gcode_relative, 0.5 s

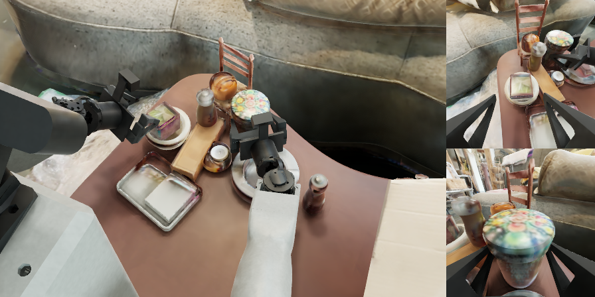R 694 -2 79, 76 63 -13, 64 -77 0, 87. L 567 209 150, 73 -30 -62, -39 -92 -1, 84. Camera 21 -259 1095, 48 24 -85, 42 -91 -2

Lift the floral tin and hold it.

T1 G91 G1 X2.0 Y0.3 Z32.0 A0.0 B0.0 C0.0 S46.3
T2 G91 G1 X0.2 Y0.4 Z0.2 A0.0 B0.0 C0.0 S84.0
